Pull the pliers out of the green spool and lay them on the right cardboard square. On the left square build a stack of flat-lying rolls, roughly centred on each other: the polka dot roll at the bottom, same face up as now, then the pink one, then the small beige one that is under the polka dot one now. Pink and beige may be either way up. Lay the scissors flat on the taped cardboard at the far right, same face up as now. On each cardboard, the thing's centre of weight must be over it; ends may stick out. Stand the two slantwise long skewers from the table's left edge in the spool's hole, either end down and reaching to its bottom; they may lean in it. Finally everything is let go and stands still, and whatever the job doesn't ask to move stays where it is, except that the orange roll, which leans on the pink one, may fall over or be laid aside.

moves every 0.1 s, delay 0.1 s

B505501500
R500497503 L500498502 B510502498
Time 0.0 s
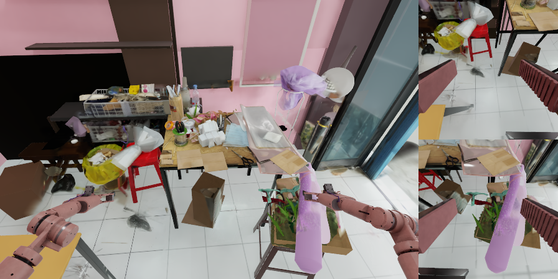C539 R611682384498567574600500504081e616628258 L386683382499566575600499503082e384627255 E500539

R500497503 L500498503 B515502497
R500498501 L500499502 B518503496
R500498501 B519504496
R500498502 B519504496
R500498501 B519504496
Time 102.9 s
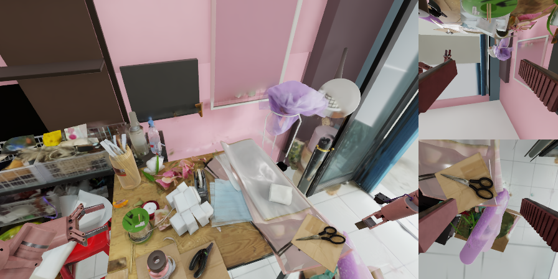C538 R630659337490597523592500540080e641616267 L415654343587513548452501588081e397617285 E500539

done
